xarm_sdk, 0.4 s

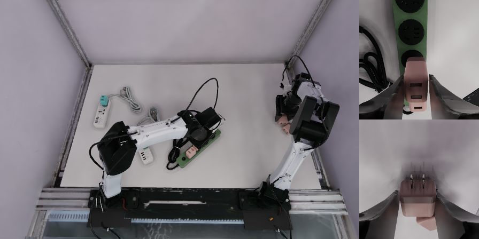R 381 -458 23, 16 0 -99, -6 -100 -1, 41. L 219 -46 84, 23 -28 -93, -75 -66 1, 26. Camera -152 10 945, 49 3 -87, 1 -100 -3
right.set_servo_cartesian([381.1, -457.5, 22.7, -179.7, -9.2, -3.4])
right.set_gripper_position(420)
left.set_servo_cartesian([218.6, -46.4, 84.4, 179.1, -21.3, -48.0])
left.set_gripper_position(269)

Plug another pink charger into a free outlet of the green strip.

right.set_servo_cartesian([381.2, -457.5, 20.8, -179.6, -9.0, -3.4])
right.set_gripper_position(0)
left.set_servo_cartesian([218.7, -47.7, 73.6, 179.0, -19.7, -47.5])
left.set_gripper_position(0)
